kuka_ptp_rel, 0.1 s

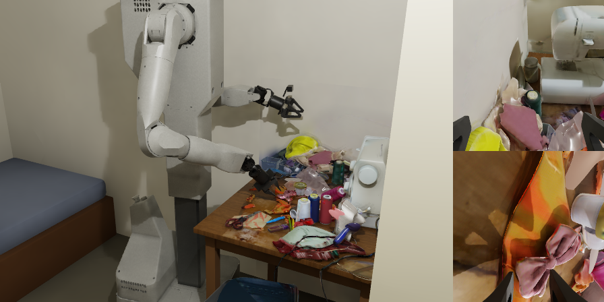R joints -2 -30 55 90 64 -16 23, 409 -8 38, 57 37 -73, 61 40 68, 29. L joints -30 4 4 -126 3 27 0, 454 259 329, 94 3 -35, 2 -100 -2, 90. Torso joints -101. Base. Camera 746 -1812 894, -28 90 -34, 95 30 0

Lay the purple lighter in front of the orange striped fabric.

R: PTP_REL {A1 0.05, A2 0.00, A3 -0.04, A4 -0.01, A5 0.00, A6 0.00, A7 0.00}
R: GRIP(30.2)
L: GRIP(89.5)
